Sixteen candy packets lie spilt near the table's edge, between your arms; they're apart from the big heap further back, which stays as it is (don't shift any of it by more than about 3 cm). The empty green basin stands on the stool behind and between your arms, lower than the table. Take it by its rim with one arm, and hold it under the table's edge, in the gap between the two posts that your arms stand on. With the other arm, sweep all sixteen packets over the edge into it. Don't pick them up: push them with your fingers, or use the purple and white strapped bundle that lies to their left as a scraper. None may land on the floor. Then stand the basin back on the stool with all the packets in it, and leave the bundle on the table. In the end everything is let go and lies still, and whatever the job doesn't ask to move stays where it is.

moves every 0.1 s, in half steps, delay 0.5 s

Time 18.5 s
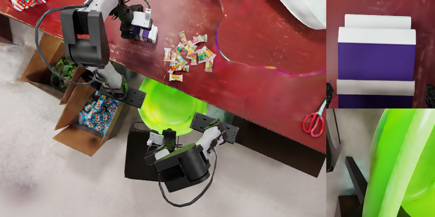C588 R501745226506590544508456589014 L467705340534594491479498402093

L509514501
L508512500
L508510500
L508510500
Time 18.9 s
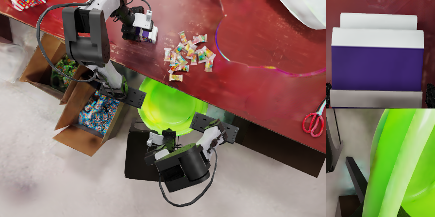C588 R500745226506590544508456589014 L468708340534594491479499402093

L506510498
L502506499
hold
hold
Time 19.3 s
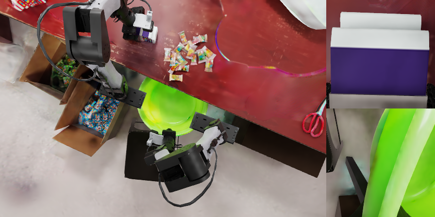C588 R501745226506590544508456589014 L468709341534594492479499402093

hold
L498502501500500500460
L500500500500500500460
L500500500500500500478
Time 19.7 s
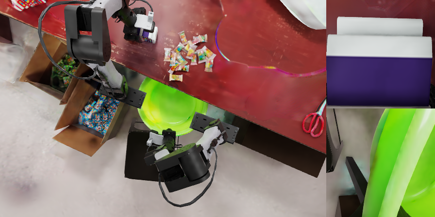C588 R500745226506590544508456589014 L469710340534594491478499402093

L500500500500500500492
L500500500500502500492
L500500500500500500492
hold
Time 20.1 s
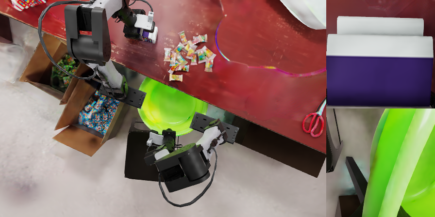C588 R500745226506590544508456589014 L469710340533594491478498402067

hold
L500482500
L500462500
L516432505
L533404511500502500490
L561408523503504497490
L578424522503504495490
L577446514
L580462515497498497490
